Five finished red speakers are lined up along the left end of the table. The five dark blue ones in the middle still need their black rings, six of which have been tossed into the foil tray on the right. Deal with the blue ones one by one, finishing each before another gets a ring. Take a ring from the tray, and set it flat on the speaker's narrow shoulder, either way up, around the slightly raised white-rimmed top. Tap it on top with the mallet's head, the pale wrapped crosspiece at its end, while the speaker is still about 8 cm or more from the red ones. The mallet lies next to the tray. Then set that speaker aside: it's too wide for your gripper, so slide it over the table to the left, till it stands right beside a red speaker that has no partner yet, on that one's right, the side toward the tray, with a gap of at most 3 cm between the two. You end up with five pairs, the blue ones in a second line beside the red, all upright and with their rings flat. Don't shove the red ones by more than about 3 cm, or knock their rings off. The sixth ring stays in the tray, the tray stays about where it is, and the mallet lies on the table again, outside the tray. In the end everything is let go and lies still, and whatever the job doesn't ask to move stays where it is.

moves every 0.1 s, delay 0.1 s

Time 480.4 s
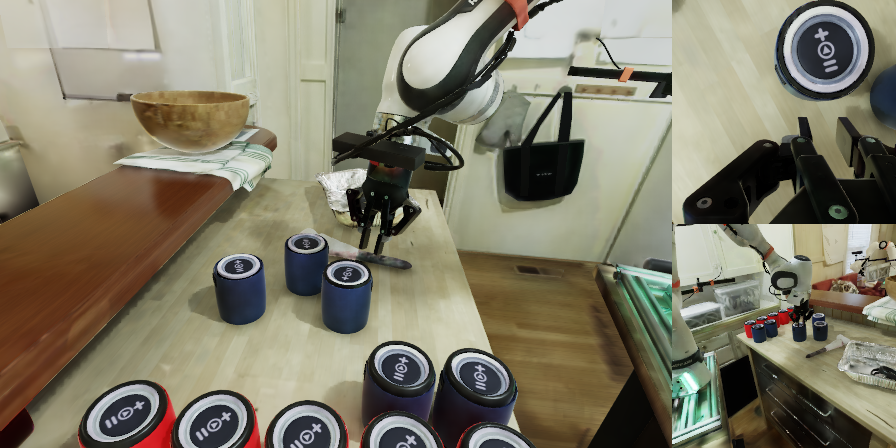C526 R517581385483596476417499556022e612447362

R491543505
R489544505
R488543504
R487543503
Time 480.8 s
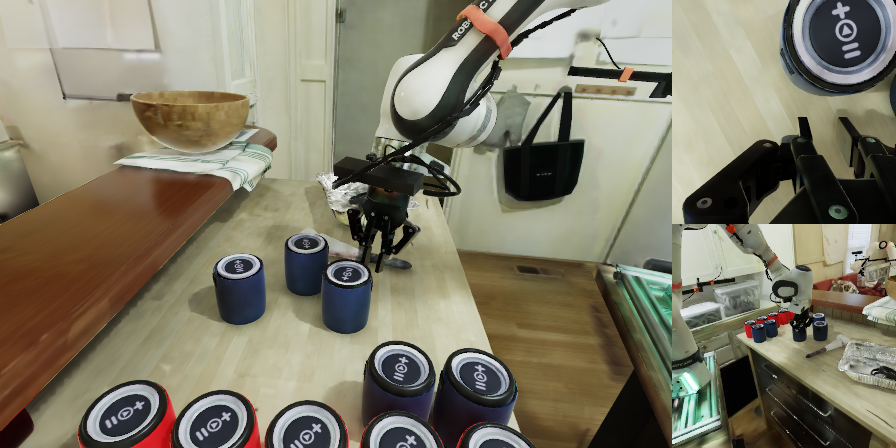C526 R518592386484596476417500556022e607451364

R487541502
R486540501
R485531498
R483521495
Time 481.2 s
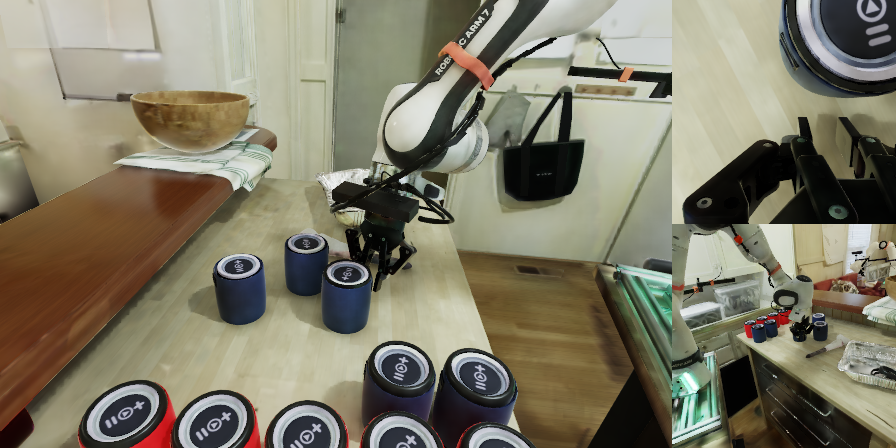C526 R517602385485596477417500556022e602455366

R480512490
R478506486498501501500
R476504480499503501500
R474504474499504501500
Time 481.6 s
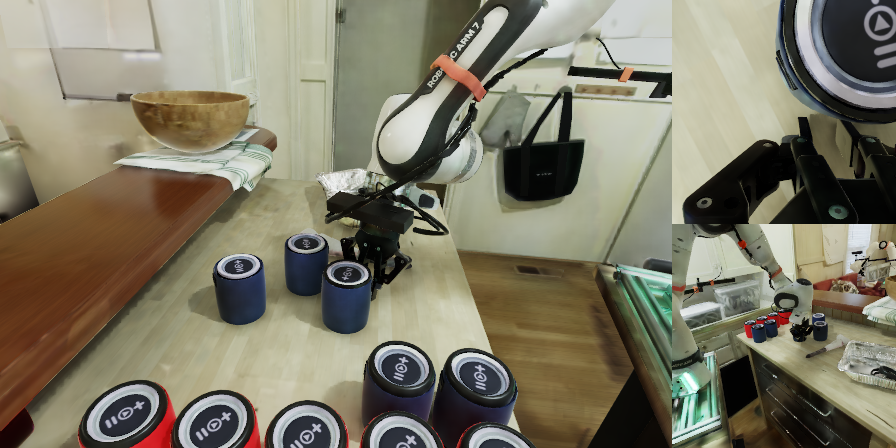C526 R514603382484596476417500555022e599457366

R472505468499505500500
R470505463498505500500
R468505461498505500500
R467505461498505500500
